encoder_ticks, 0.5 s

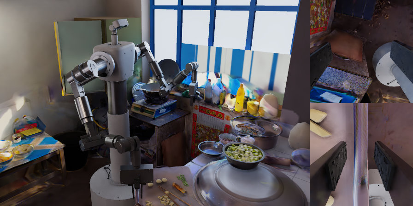R joints 119 -70 -61 -74 2 109 32, 418 -608 46, 0 1 -100, -92 -40 -1, 33. L joints -118 -88 105 -109 -12 135 -22, 467 425 213, -2 0 -100, 2 -100 0, 73. Camera 904 -1674 986, -32 88 -34, 94 34 0
3405,1247,1357,1208,2065,3286,2416,33,709,1045,3237,812,1909,3588,1803,73

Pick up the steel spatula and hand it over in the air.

3441,1162,1301,1069,2005,3417,2534,0,767,991,3296,697,1869,3529,1876,70
